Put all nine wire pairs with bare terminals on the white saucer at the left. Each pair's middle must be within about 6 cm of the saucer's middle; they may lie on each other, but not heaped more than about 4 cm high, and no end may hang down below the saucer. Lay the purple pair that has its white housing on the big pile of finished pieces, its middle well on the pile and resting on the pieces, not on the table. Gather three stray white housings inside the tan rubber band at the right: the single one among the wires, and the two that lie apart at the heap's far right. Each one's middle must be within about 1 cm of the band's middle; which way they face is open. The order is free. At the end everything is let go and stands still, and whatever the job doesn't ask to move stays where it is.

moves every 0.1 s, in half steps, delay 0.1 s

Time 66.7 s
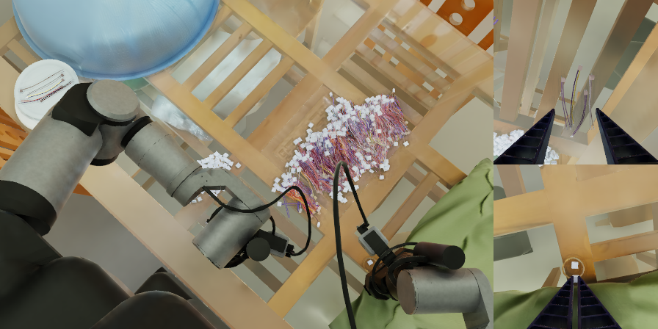C576 R574742253488598517580499560008e575648183 L496743269501600500468500405058e448660306

R498508504 L496512498
R498504504 L496508498
R497502505 L497506500
R498500504500502500514 L498504497498502501460
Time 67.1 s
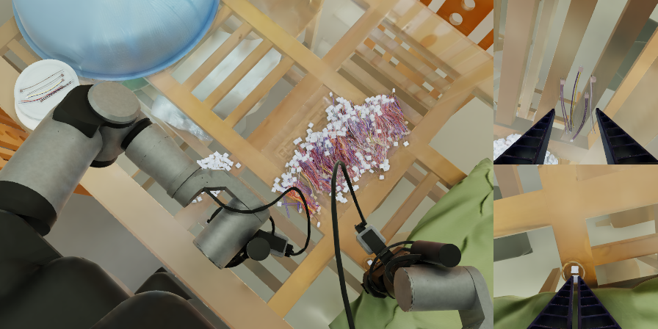C576 R573744253488598517580499560008e575649184 L496745269501600500468500405058e448661305

R501498502500502500508 L498504497498502501460
R501498502500500500505 L496502501501500502460
R501498502 L496502501501498502476
R501496502 L494500499501498502481
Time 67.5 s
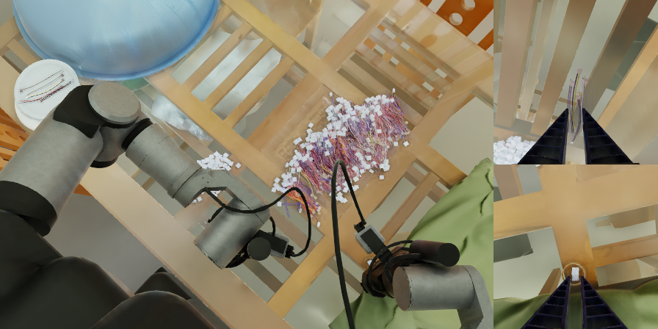C576 R573744254488598517580500560016e575650184 L496745268501600500468500405020e448661305

L494500499498500501482
L496502501498500501482
R501468502 L496466501
R501438502 L497430500
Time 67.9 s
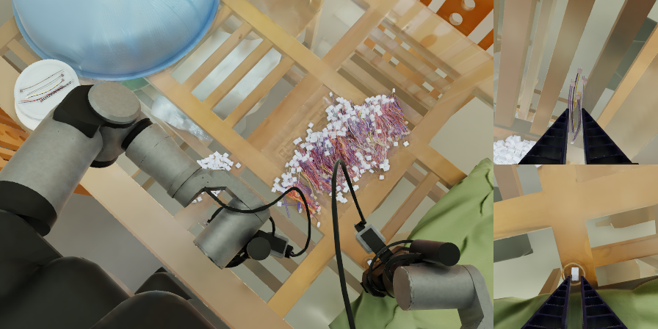C576 R573743253488598516580500560016e575649184 L495744268500600499468499405019e448660305

R504454505 L507446502
R501486502 L504482502
hold
hold
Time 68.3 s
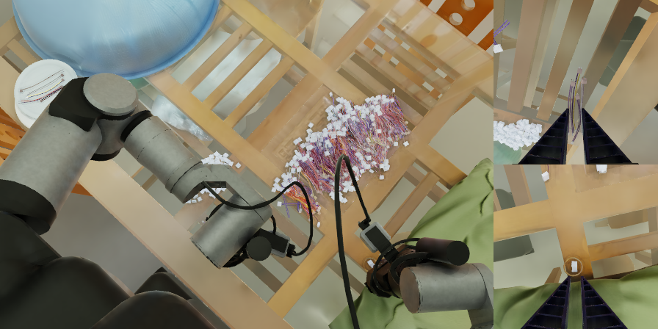C576 R573736254488598517580499560016e576646183 L496736268500600499468500405019e449657307

hold
hold
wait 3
R483492511501500502504 L489488524500496500490
R467482523504500502500 L479476550500490500490
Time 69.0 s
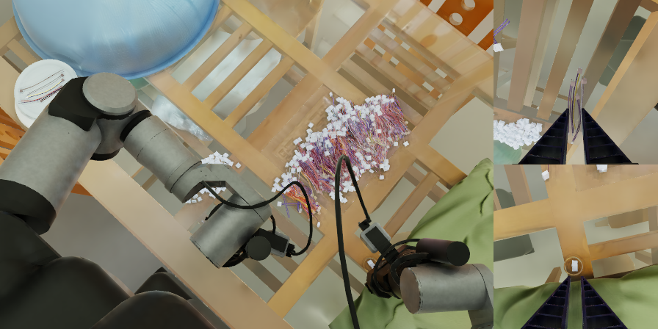C576 R573736254488598517580500559016e576646183 L495736269500600499469499405019e447657308

R467478529505498503500 L481476551502490499490
R468484531505496503500 L471482541500490500490
R463488534 L457486542499488498490
R461490534504498502500 L455490543500486500490
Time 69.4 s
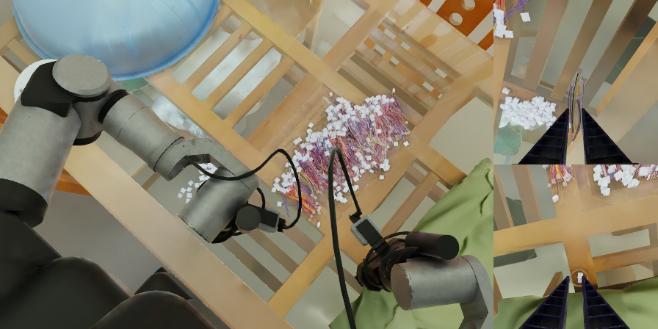C576 R566733258486597519580500560019e576646185 L489731280500600500476500403019e439652312

R461492531505498503500 L454490539500488500490
R461494531505498503500 L453490540499486498490
R462494533505496503500 L451494539499486498490
R462494533505498503500 L452494536500488500490
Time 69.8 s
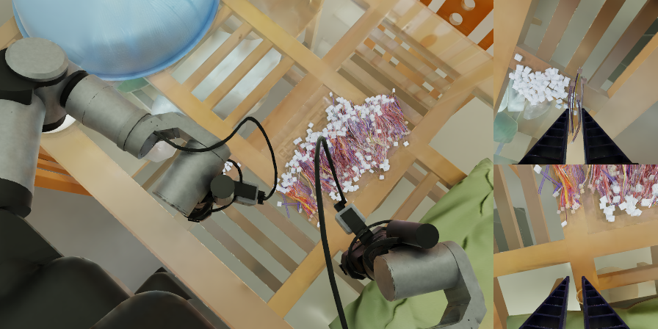C576 R558732264483596521580501561019e575648189 L479729289500600500486500401020e425646315

R461496534507498502500 L446494538500488500490
R461496531506496501500 L452494536499488498490
R461496531504498502500e486520521 L450496537498486501490
R461496534505498503500e483522524 L447496540500486500490
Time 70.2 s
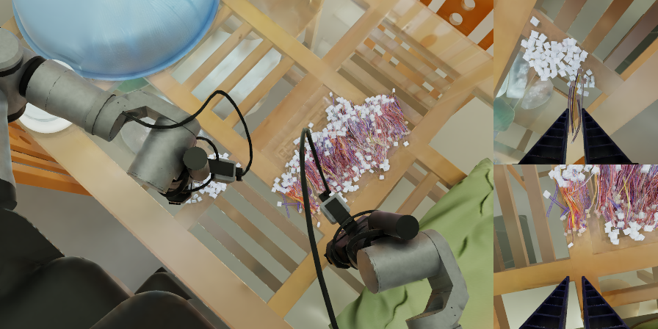C576 R551732270482595524579500561019e573650193 L469728297500600500495500400020e413639316

R461498531504498505500 L449496538500486500490
R464498529504500505500 L448496534500486500490
R462496533505498503500 L446496538499486498490
R464498531 L447498537500488500490
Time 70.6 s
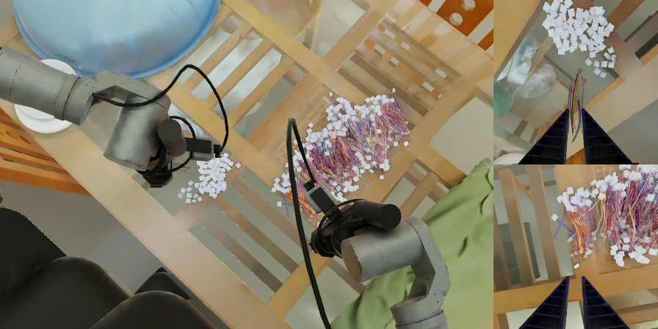C576 R543731276478594526578501562019e570653197 L458727304500600500505500400020e403631314

R462498533504498502500 L447498540500486500490
R462498533505498503500 L446498538500486500490
R465498530505500503500 L446498541501486502490
R464500531504500502500 L447498537500486500490
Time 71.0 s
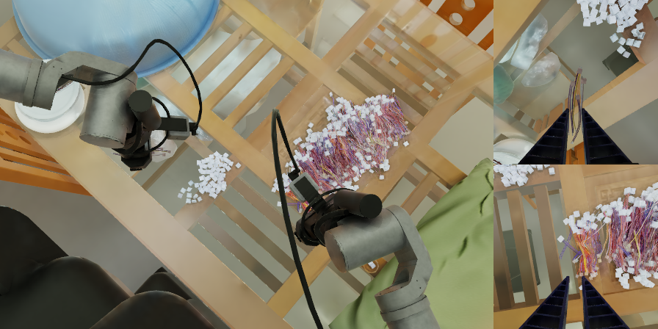C576 R535731281476593529578500563019e567655202 L447726312500600500514500401020e394621311

R459500532505498503500 L443498540500484500490
R461500531505498503500 L445500536500486500490
R465502530504498502500 L445500536500486500490
R461500534504498502500 L439500539501484502490
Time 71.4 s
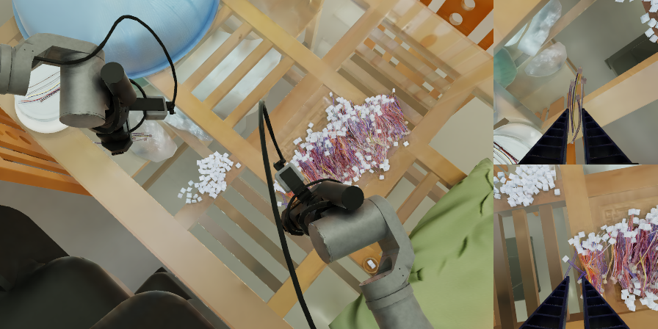C576 R528732287474591531577500563019e564657206 L436726320501600499523499403020e390614307

R464500531504498502500e475518520 L441500539501486502490
R462500530505498503500e474518518 L442502536500486500490
R460504530504500505500 L439500539500484500490
R464502529505500503500 L439500536501486502490
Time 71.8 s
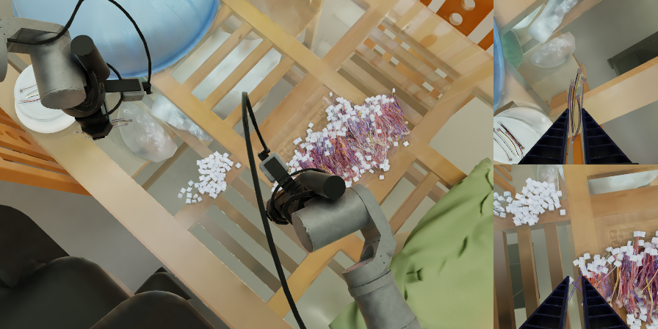C576 R520732293472590533576500564019e559660211 L425725327501600499533499406020e387609305

R464502529 L440502537501486502490
R461504531504498502500 L437502537501486502490
R461504531505498503500 L440502537501486502490
R465506530505498503500 L439502536501486502490
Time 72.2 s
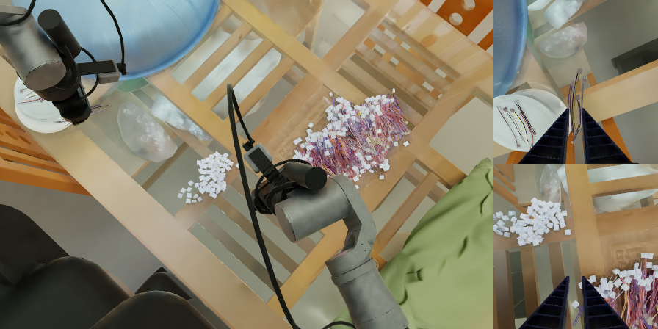C576 R512733298470588536576500565019e554661215 L413725334501600499542499409020e386606303

R465506530 L437502537501486502490
R466504527504498502500 L439502533501486502490
R479502519 L462502520500490500490
R482508517 L470504514500494500490
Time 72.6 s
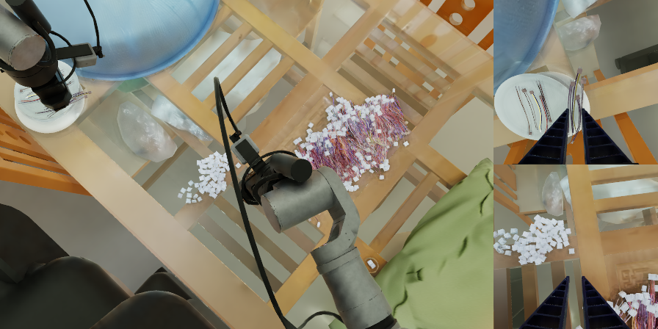C576 R506734303467587538576500565019e550662219 L403725340501600500549499413020e386606303

R478512520504498502500 L470506511500494500490
R475512520 L467506511501494502490
R483514514 L475506510501494502490
R486510511 L481506508
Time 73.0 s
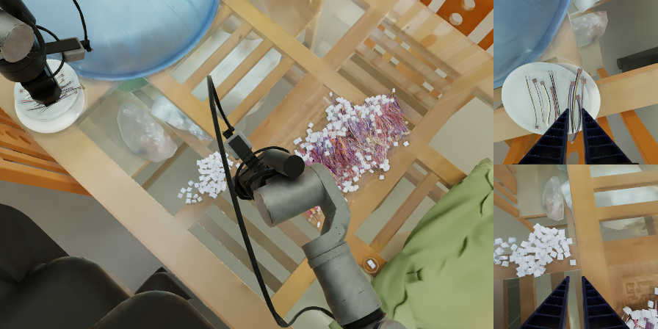C576 R502736307466586539575500566019e546663221 L397726343500600500553500415020e386606303

R489506512e499488511 L484506505
R490504510503500500500e502486512 L485504504500496500490
R492504509 L485504504
R496506508 L485504504
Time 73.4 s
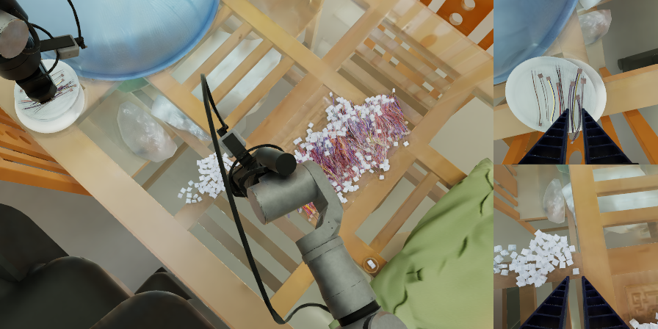C576 R499738308466585539575500566019e545662223 L394726344501600500555500416020e386607303

R490504510501498502500 L485504504500498500490
R492502509 L490504503
R497500505 L494504502
R498496504e505492503
